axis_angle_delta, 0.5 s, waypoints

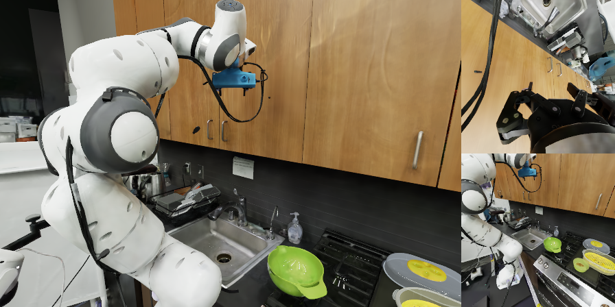R 357 341 772, 41 67 -61, -85 52 0, 88. Camera -97 -447 722, 48 85 -20, 87 -49 0

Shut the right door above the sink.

position: -1.1 -0.9 -0.1; rotation: -0.06 -0.11 -0.99 0.7
